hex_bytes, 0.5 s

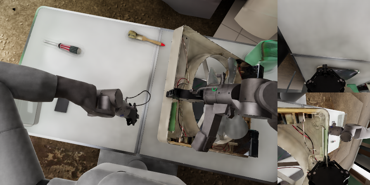R 95 694 139, -61 77 19, -76 -64 13, 3. L -8 966 101, 35 93 -8, 5 7 100, 0. Camera 1019, 0 98 21, 100 0 0

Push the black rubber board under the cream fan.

837816A3F93C7F77DDFFFA7B9096B27E08677C5FFF
